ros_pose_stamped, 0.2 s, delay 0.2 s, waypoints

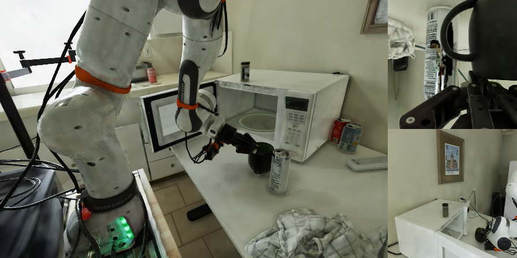R 508 12 116, 56 -73 -40, 79 62 -2, 7. Camera 45 -461 519, 36 84 -42, 90 -43 -8
pose: {position: {x: 0.5078, y: 0.0116, z: 0.1163}, orientation: {x: 0.360, y: 0.754, z: -0.248, w: 0.491}}
gripper: {position: 0.0067}

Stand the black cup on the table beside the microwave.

pose: {position: {x: 0.5085, y: 0.0119, z: 0.1150}, orientation: {x: 0.356, y: 0.756, z: -0.251, w: 0.489}}
gripper: {position: 0.0004}
